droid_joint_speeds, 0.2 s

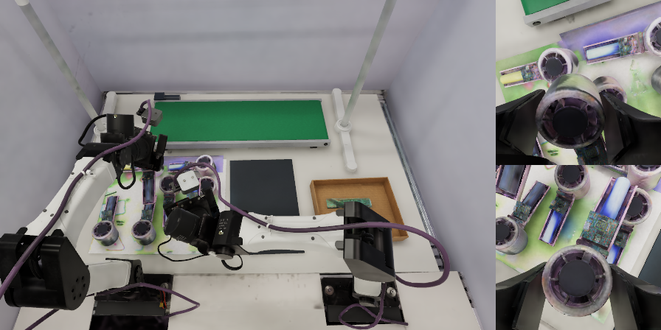R joints 80 107 82 -20 38 37, 166 153 135, 70 43 -57, 49 -87 -6, 59. L joints -3 74 57 -32 5 12, 335 290 144, 64 -11 -76, -25 -97 -8, 59. Camera -113 9 851, 52 0 -86, 2 -100 2

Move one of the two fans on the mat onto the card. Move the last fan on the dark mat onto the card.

[0.11, 0.36, 0.30, 0.00, 0.08, 0.08, 0.79, 0.57, -0.01, 0.03, -0.13, 0.35, 0.43, 0.79]
